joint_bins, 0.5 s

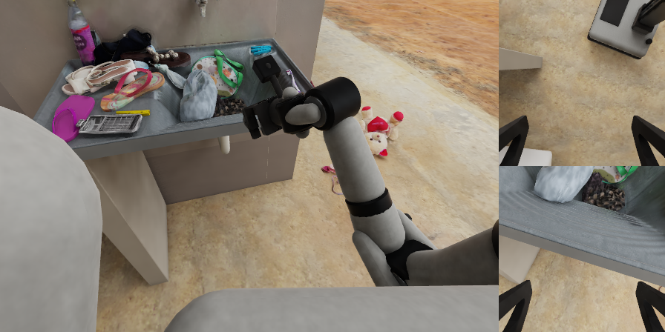R joints -8 2 -27 -134 4 83 1, 558 27 83, 73 37 -57, 51 -86 9, 89. L joints -56 132 -72 -98 32 -34 -72, 180 513 132, 12 -32 -94, -93 -36 0, 89. Torso joints 703. Base. Camera 65 59 420, 69 0 -72, -1 -100 -1

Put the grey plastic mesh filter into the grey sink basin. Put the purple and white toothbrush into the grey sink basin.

128 128 128 128 128 128 128 253 128 128 128 128 128 128 128 252 128 147 135 122
